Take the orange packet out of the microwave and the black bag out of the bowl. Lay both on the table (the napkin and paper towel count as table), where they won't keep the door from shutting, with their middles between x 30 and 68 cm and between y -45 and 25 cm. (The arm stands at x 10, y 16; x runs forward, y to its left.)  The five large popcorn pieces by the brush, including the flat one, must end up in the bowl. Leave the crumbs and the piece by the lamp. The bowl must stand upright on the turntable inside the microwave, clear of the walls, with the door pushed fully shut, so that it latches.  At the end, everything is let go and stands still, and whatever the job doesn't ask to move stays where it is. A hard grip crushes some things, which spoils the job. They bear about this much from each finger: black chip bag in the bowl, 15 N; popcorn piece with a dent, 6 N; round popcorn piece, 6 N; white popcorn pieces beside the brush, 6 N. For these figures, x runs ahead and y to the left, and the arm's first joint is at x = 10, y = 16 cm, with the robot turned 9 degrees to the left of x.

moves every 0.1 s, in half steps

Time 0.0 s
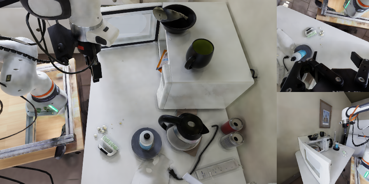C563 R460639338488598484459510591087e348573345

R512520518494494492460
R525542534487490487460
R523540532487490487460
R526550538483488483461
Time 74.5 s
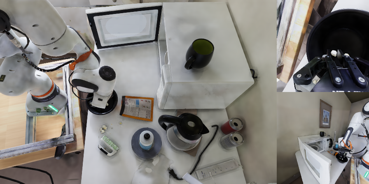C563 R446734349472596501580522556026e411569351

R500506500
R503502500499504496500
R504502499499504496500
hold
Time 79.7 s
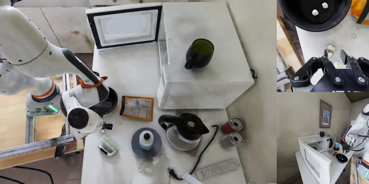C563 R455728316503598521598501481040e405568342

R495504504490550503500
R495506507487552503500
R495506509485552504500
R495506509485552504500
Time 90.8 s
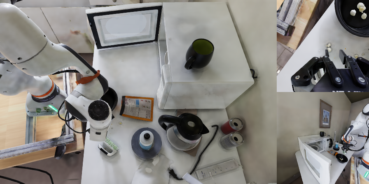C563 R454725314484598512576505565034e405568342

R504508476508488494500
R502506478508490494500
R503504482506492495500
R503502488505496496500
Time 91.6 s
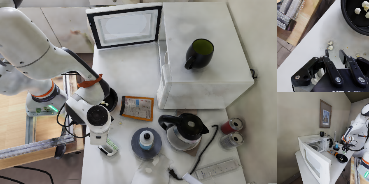C563 R454727311485598513573502569034e407569341

R503498495
hold
hold
hold
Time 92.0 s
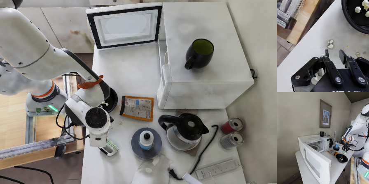C563 R455726310486598514572500569034e407569341

R499500506
R499500506
R501500504
R500500503
R500498503
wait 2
R495520504
R491542507
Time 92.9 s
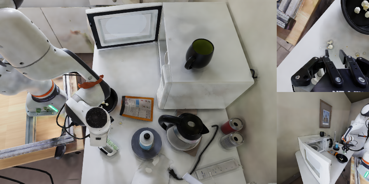C563 R455727311486598515573500569034e408569341

R489554509
R489558506
R490552503
R492544499
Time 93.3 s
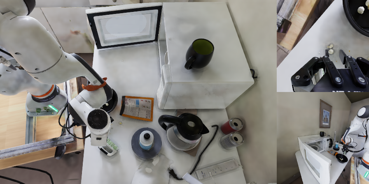C563 R453733313485598516573500569034e415571339

R495536497
R496532495
R499522493
R502514493
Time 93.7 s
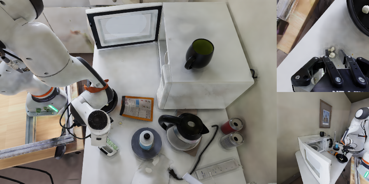C563 R452738314485598516573500569034e419574338

R504508492
R505504491
R504502492
R502502490
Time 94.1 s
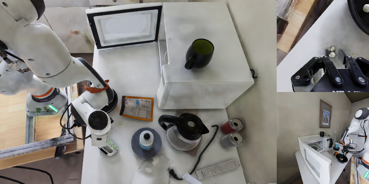C563 R453739313485598515573500569034e420574338

R502502493499498498479
R499502496499500498479
R499502498500500500481
R500500500500500500491
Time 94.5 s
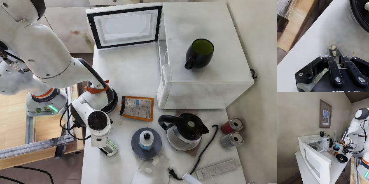C563 R453739313486598515572500569015e420574338

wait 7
R503476498
R508452494
R510424490
R510402490
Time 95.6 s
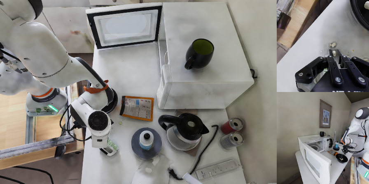C563 R454736310486598514571500570015e418573338

R506414498
R502436506
R494460512
R488478514
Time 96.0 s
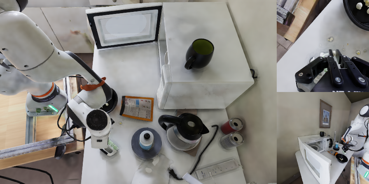C563 R456728309488598514572499570015e410570340

R484486515
R484486512
R489486512
R493486508
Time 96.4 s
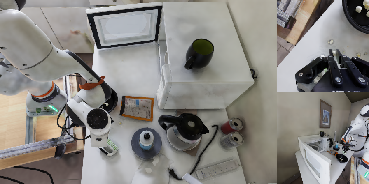C563 R455728310486598514572500569015e409569341

R497490505
R498494501
hold
hold
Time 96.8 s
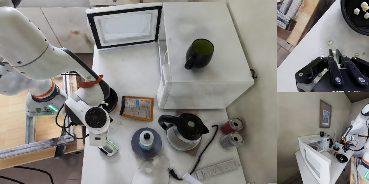C563 R454726311486598515572500569015e407568341

R502504499
R502504499
R502504499
R502504499
R502504499
R502504499
R502504499
R502504499
R502504499
R502504499
R502504499
R503504498
R503502498
R505500496
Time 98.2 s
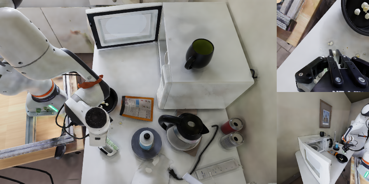C563 R454726311486598515572500569015e407569341

R506500498
R506500498
hold
hold
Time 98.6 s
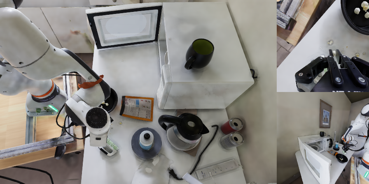C563 R455726311486598515572500569015e407569341

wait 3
R496488527497502502500
R490476552493506508500
R486466578490508510500
R481456597489508512500
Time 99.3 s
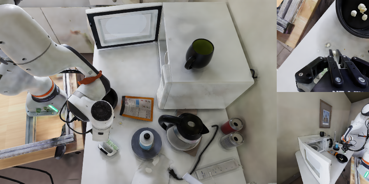C563 R455726316482598511573506568015e406568343

R477450603490508510500
R476452604491510507500
R476458604489510506500
R475466600489508506500
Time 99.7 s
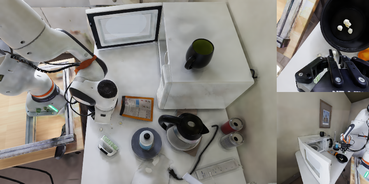C563 R455721331477597507575513565015e400566348

R476474598488508504500
R478480597488508504500
R481482595488508504500
R476504588490508503500
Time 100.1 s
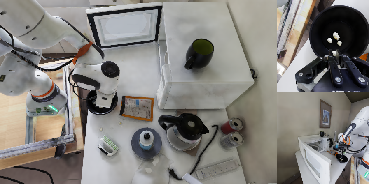C563 R454720346475597502576518562015e397565352

R471524582490508503500
R472524558494508502500
R472548532497506500500
R473570514
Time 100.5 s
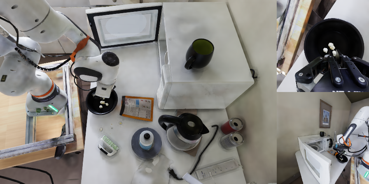C563 R452723355474597498577522560015e398566354

R477562503
R477560500
R482554499
R488538497500504500513
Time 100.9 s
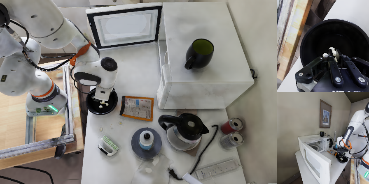C563 R449732356474597499577521560015e408568354

R489524496500504500513
R493510495499502498511
R501502494
R501500494
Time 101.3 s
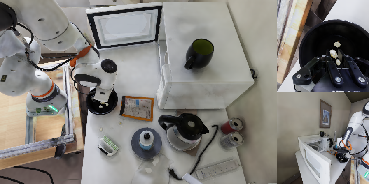C563 R448734356473596499577522559027e412569353

R501500494
R499500493
R498500494
R495500494
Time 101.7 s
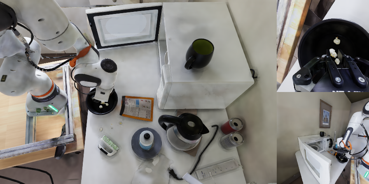C563 R449734356474597499578521559027e412569353

R493500495
R495500497
R504470499
R514442499
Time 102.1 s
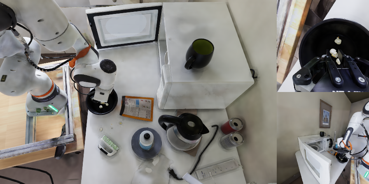C563 R448734355475597499578521559027e410569353

R523408484502502499500
R528382468503504500500
R522398441504508499500
R510426423507510497500
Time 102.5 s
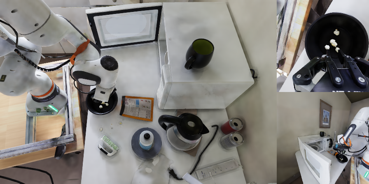C563 R453722349476597499581520555027e399566353

R498456414509510498500
R488480412510510500500
R486494412512508498500
R488498415510508497500
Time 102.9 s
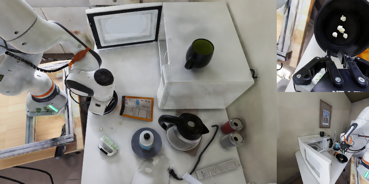C563 R452720337479598504585516550027e394565350

R494510415512508493500
R502520422512508490500
R506526431512508490500
R507528445512506493500
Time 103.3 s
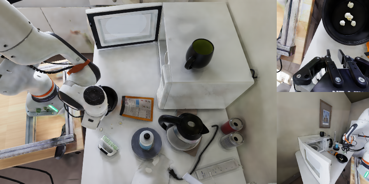C563 R450721323484598510589509545027e395565347

R511528456511504494500
R514526463511504494500
R515524470508502494500
R514520473508502494500
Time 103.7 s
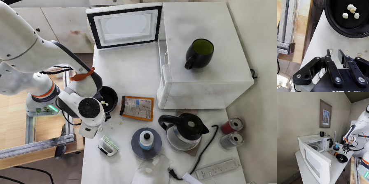C563 R450724318487598514590506542027e399566344

R514518479506500495500
R512516480506500495500
R513514482506500495500
R513514482506500495500
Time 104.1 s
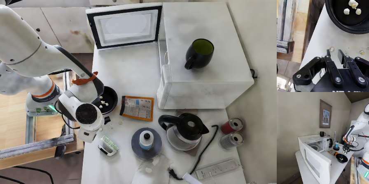C563 R450726315490598516591503541027e402567342

R513512482506500495500
R513508487
R514506492
R515504496
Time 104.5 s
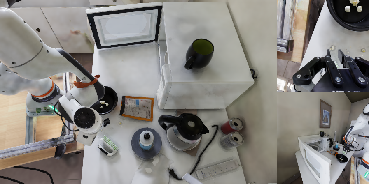C563 R449727313491598517592501540027e404568342

R516504498
R514502499
R514502499
R512502498
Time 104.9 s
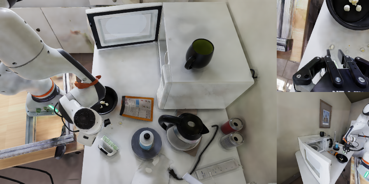C563 R450727313492598518591500540027e404568341

R508502501
R505502503
R502502506
R501500507
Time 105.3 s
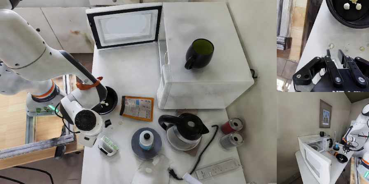C563 R451728312492598518591500541027e406568341

R501498507
R502498506
R501498504
R501498504
R500498503
R500498503
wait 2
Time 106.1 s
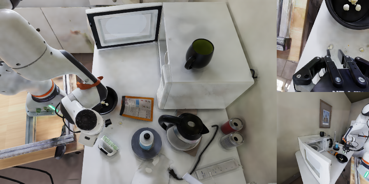C563 R451728313492598518591500541027e406568341

hold
R497520505500494500500
R495542509500486500500
R493552511498484501500
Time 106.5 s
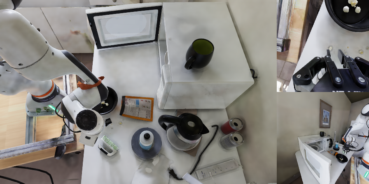C563 R451730315492598520590499544027e408569341

R493560503497484502500
R495556497496488501500
R497550493494492499500
R498546488494496499500
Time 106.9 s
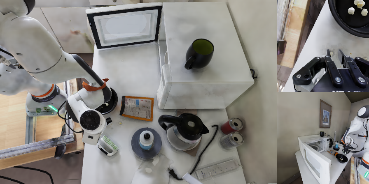C563 R450736317489597520588499548027e415572339

R498542488494496499500
R499530486494498499500
R498522484493498498500
R498514481493498498500
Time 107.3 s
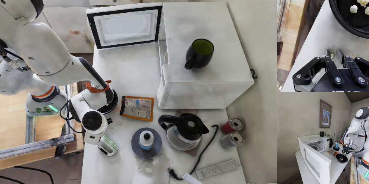C563 R450739318489597520588500548027e419574339

R499510483495498497500
R498508484495498497500
R498508484495498497500
R496508485496498498481
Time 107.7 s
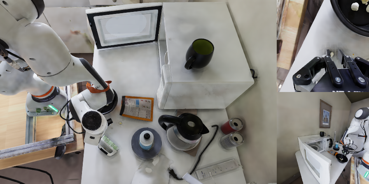C563 R451740317490598519587500549026e420574338

R493506491497500500481
R493504495497500500484
R497500500500500500494
hold
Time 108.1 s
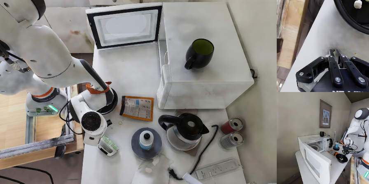C563 R450741316490598518587500549011e420574338

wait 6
R502474496
R504450492
R506424488
R508402491
R508414504
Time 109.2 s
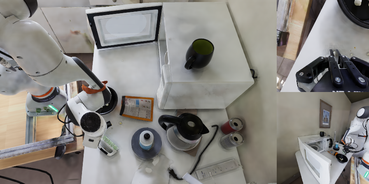C563 R451734311490598516587501550011e415572339

R504436515
R498460520
R493476521
R492484519
